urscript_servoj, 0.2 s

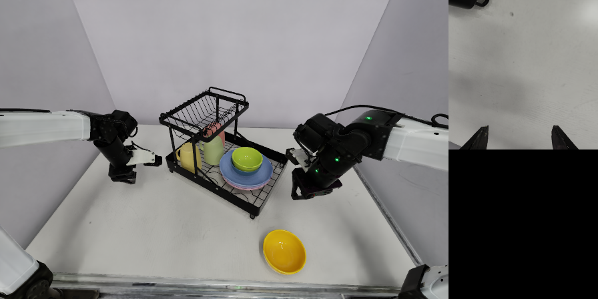R joints 40 83 70 -63 -1 23, 228 -200 162, 17 16 -97, -33 94 10, 32. L joints -16 98 69 -47 -4 61, 349 316 92, 25 1 -97, -95 -22 -24, 59. Camera -90 4 591, 76 0 -66, 2 -100 1
servoj([0.7024, 1.4570, 1.2274, -1.0941, -0.0132, 0.3954]) # right
rq_move(169) # right
servoj([-0.2766, 1.7130, 1.2021, -0.8200, -0.0713, 1.0733]) # left
rq_move(96) # left

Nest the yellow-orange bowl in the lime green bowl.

servoj([0.7642, 1.3671, 1.1135, -1.0814, -0.0383, 0.3875]) # right
rq_move(170) # right
rq_move(95) # left
